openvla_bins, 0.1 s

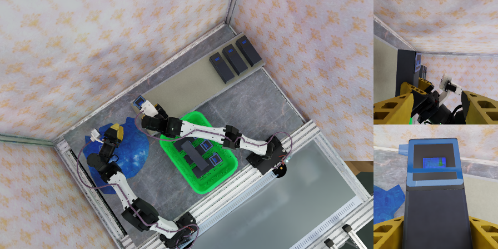R -179 -60 1297, -47 -43 77, 73 -68 6, 56. L -311 13 1207, 40 -90 16, 0 -18 -98, 51. Camera 1424, 0 -13 -99

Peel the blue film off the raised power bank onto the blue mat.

131 130 120 126 129 121 39 131 125 128 128 128 131 143
